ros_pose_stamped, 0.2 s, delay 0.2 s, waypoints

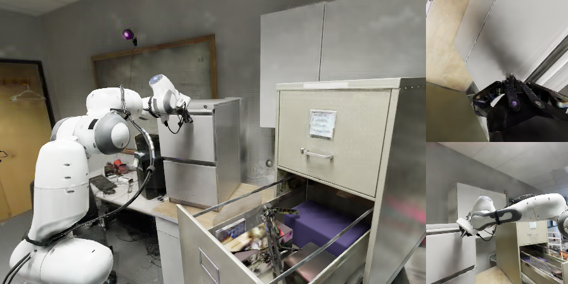R 776 214 591, 75 12 -65, 45 63 63, 10. Camera -150 -576 768, 80 55 -25, 56 -83 -4
pose: {position: {x: 0.7758, y: 0.2139, z: 0.5915}, orientation: {x: 0.365, y: 0.831, z: 0.226, w: 0.353}}
gripper: {position: 0.0100}

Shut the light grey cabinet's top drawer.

pose: {position: {x: 0.7963, y: 0.2208, z: 0.5914}, orientation: {x: 0.352, y: 0.834, z: 0.225, w: 0.360}}
gripper: {position: 0.0096}
